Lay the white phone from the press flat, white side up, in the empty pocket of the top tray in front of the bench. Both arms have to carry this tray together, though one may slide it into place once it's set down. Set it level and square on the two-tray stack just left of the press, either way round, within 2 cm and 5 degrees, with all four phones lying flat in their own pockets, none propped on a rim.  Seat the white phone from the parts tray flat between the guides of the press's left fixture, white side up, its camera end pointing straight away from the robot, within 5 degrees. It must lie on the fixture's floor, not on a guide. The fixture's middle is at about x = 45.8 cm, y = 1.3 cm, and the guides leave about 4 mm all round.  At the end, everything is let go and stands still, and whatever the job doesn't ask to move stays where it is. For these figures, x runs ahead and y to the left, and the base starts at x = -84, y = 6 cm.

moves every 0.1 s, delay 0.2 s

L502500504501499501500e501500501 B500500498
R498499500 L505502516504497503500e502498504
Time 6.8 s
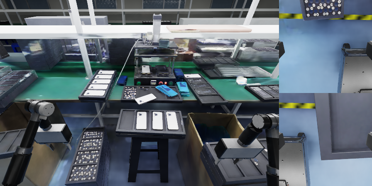C535 R600666332500600504600500501082e612654268 L396666350503600501600497500082e387648282 E500536

R498500500 L512502533508494505500e506496508
L520501547512492506500e509494512
L528497559517492507500e512492515
L536492567521493508500e514491517
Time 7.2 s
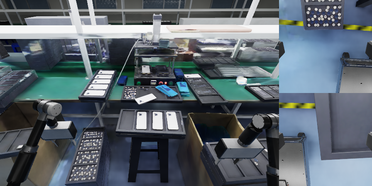C535 R600666332500600504600500501082e612654268 L401667363497599513600502509082e390647285 E500536

L544485571524494508500e516489518
L553476572528496507500e518488519
L563467569530500506500e518487519
L571461561530504505500e519486518
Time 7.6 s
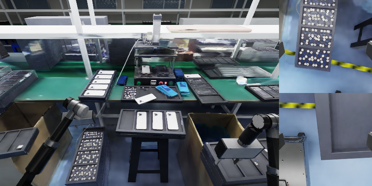C535 R600666332500600504600500501082e612654268 L424658397484583553598505521082e397642293 E500536

L576456551529507503500e518486517
L579456539527510501500e517486515
L576460527524511501500e515488512
L566467515519510501500e513490510
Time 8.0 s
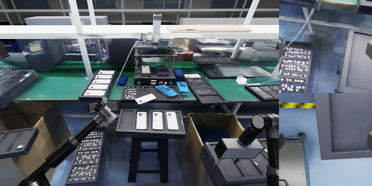C535 R600666332500600504600500501082e612654268 L454642417489557581599500513082e404637299 E500536

L550476507513509501500e509492507
L528487503508505501500e504496504
L508496502503501501500e501499501
hold
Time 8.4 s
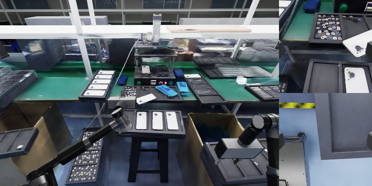C535 R600666332500600504600500501082e612654268 L477631420501538592600499500082e408634302 E500536

L496500501
L496501501
L496501501
L498500500
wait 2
R499500501e500500501
R496500501499497500500e499499502
R493501502499492501500e498499504
R490502504499489502500e497498505
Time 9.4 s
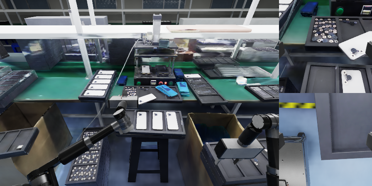C535 R600667332500600504600500502082e611654268 L477630421501538593600500500082e409634303 E500536

R486502504498486502500e496498507
R482502505497483502500e496497510
R480502505497480503500e495496511
R478502506497477504500e494496512
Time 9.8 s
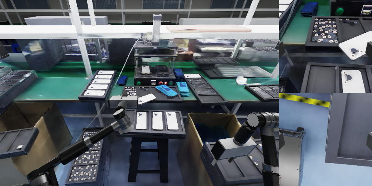C535 R594667333496600500597504523082e610654271 L477630421501538593600500500082e409634303 E500536

R475502506497476504500e493495513
R474502505497474504500e493494514
R473502505497471505500e493494515
R472501505497470505500e492493516
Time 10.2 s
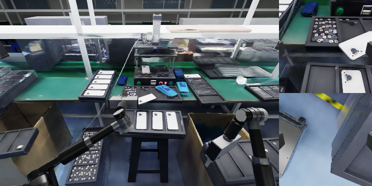C535 R584669335491599493582511557082e608652276 L477630421501538593600500500082e409634303 E500536

R472501503496469506500e492492517
R472500503496468507500e491491517
R472500502497468507500e491491517
R472499501497467508500e491490517
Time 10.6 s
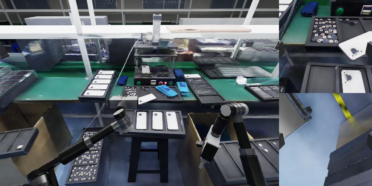C535 R571669337487597481539523589082e604648283 L477630421501538593600500500082e409634303 E500536

R474499501497467508500e491489517
R475498501497468508500e491489517
R476498500496468509500e491488517
R478497499496469509500e491488517
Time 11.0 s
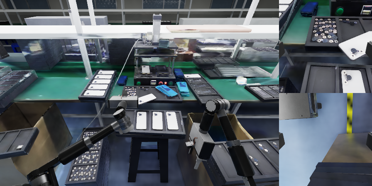C535 R561669337487595471494528596082e601644289 L477630421501538593600500500082e409634303 E500536

R479497499496470510500e491488516
R481497499496470510500e492487516
R483496499497472510500e492487515
R485496499497473510500e492488514
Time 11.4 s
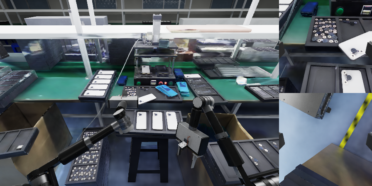C535 R552668336489591459447529580082e597639296 L477630421501538593600500500082e409634303 E500536

R487496499496475510500e492487514
R488496499496477509500e493487513
R489496500496478509500e493488512
R491496500496480509500e493488511
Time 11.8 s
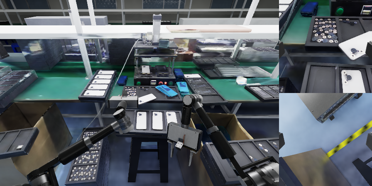C535 R546667335492587451418522552082e594634302 L477630421501538593600500500082e409634303 E500536

R493496500497483508500e494489510
R494496500497484508500e495490509
R495496500497486507500e495491508
R496497501497489506500e496492507
